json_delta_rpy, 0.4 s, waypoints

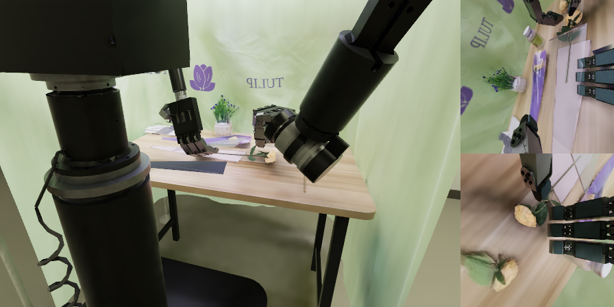R 560 -181 62, 0 -7 -100, -100 0 0, 23, tips -111 -69 128, -97 -96 124, -72 -114 125, -51 -134 119. L 535 102 103, 96 0 -27, -16 -81 -56, 114, tips -111 41 144, -161 174 130, -134 194 129, -109 215 122. Camera -374 -331 408, 88 27 -38, 29 -96 0

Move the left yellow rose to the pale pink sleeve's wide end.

{"right": {"position": {"x": -1.2, "y": -10.2, "z": 22.3}, "rotation": {"roll": -0.3, "pitch": -0.1, "yaw": 0.2}, "thumb": {"thumb_x": -0.1, "thumb_y": -0.7, "thumb_z": -0.6}, "index": {"index_x": 0.1, "index_y": 0.1, "index_z": 0.0}, "ring": {"ring_x": 0.3, "ring_y": 0.5, "ring_z": -0.2}}, "left": {"position": {"x": 0.1, "y": 0.0, "z": 0.2}, "thumb": {"thumb_x": -0.1, "thumb_y": 0.2, "thumb_z": -0.1}, "index": {"index_x": 0.2, "index_y": -0.1, "index_z": 0.5}, "middle": {"middle_x": 0.1, "middle_y": -0.1, "middle_z": 0.1}, "ring": {"ring_x": 0.0, "ring_y": 0.1, "ring_z": 0.3}}}
